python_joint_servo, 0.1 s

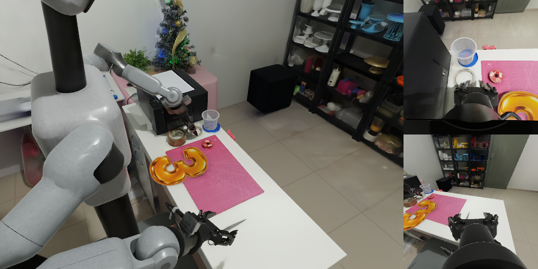R joints 43 -61 -106 138 40 -19 -18, 297 -322 188, 78 25 -58, 31 -95 1, 89. L joints -2 -28 65 -98 -111 27 -42, 499 298 32, 42 0 -91, 0 -100 0, 35. Camera 20 -681 926, 36 68 -64, 88 -47 0
right.servo_j([0.757, -1.058, -1.858, 2.414, 0.696, -0.331, -0.318])
right.gripper.move(0.089)
left.servo_j([-0.040, -0.491, 1.131, -1.709, -1.945, 0.470, -0.728])
left.gripper.move(0.035)

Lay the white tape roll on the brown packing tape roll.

left.servo_j([-0.042, -0.505, 1.138, -1.687, -1.943, 0.466, -0.718])
left.gripper.move(0.036)
